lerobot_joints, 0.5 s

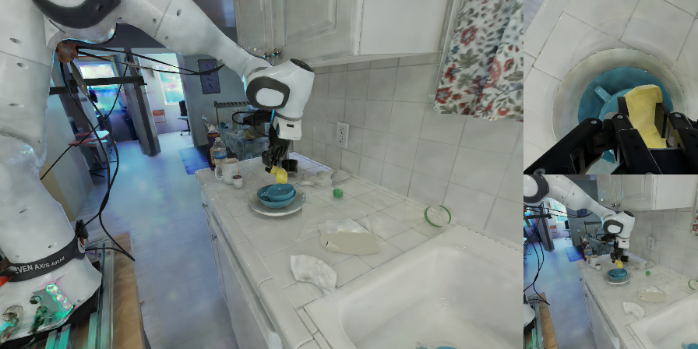R joints 1 23 -7 -104 30 117 47, 618 26 153, -7 40 -91, 93 35 9, 28. Camera 217 -603 439, 46 80 -39, 85 -52 -7
{"j1.pos": 0.6, "j2.pos": 23.5, "j3.pos": -7.2, "j4.pos": -103.8, "j5.pos": 30.0, "j6.pos": 117.4, "j7.pos": 46.9, "grip.pos": 32}

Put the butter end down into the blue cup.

{"j1.pos": 0.9, "j2.pos": 24.6, "j3.pos": -6.7, "j4.pos": -105.2, "j5.pos": 30.7, "j6.pos": 119.7, "j7.pos": 46.3, "grip.pos": 32}
